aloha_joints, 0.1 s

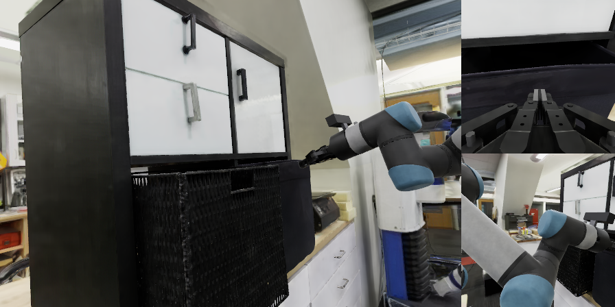R joints -224 -73 111 -196 -60 -11, 657 -285 355, 92 -21 -32, -22 -97 0, 1. Camera 376 524 370, 56 -83 4, -83 -56 -7
[-3.917, -1.283, 1.934, -3.413, -1.052, -0.196, 0.02]

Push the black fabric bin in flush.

[-3.901, -1.108, 1.926, -3.570, -1.119, -0.180, 0.00]
